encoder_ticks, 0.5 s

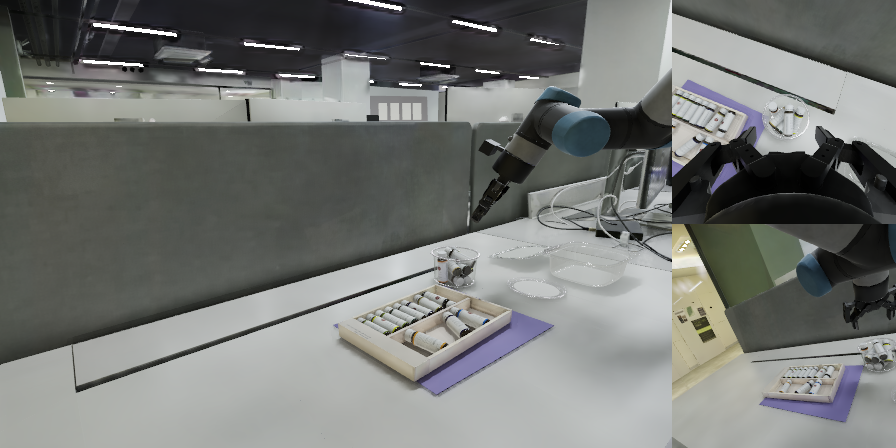R joints -220 -59 97 -142 -63 -59, 679 -251 174, 46 20 -87, 39 -92 0, 85. Camera 181 540 361, 78 -58 -22, -60 -80 -3
-455,1371,3147,433,1326,1372,85

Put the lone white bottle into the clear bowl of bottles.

done
